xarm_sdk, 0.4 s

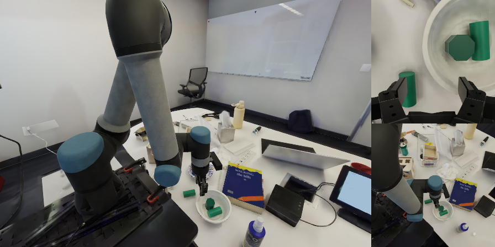R 339 -185 103, 1 -2 -100, -55 -83 1, 59. Camera -24 -466 663, 63 63 -45, 70 -71 -2
arm.set_servo_cartesian([339.3, -185.1, 103.5, 179.4, -0.9, -33.7])
arm.set_gripper_position(591)

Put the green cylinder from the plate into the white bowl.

arm.set_servo_cartesian([333.2, -155.9, 94.1, 179.7, 0.5, -33.4])
arm.set_gripper_position(589)
